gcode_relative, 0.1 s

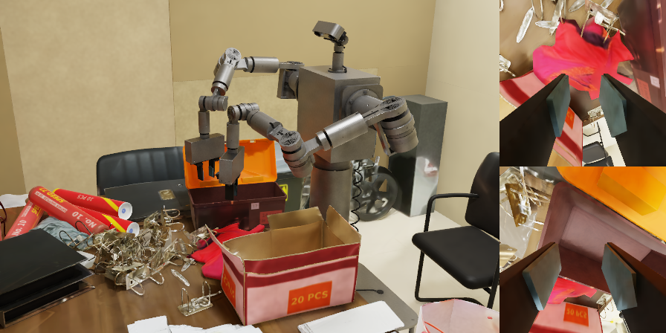R 452 -164 207, -1 1 -100, -94 -34 0, 42. L 437 99 230, 3 -3 -100, -56 -83 1, 30. Camera 942 1680 934, -32 -88 -34, -94 34 0

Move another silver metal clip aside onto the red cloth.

T1 G91 G1 X0.0 Y0.0 Z0.0 A0.0 B0.0 C0.0 S40.5
T2 G91 G1 X4.0 Y-1.6 Z-2.6 A-0.4 B-0.6 C0.1 S29.6
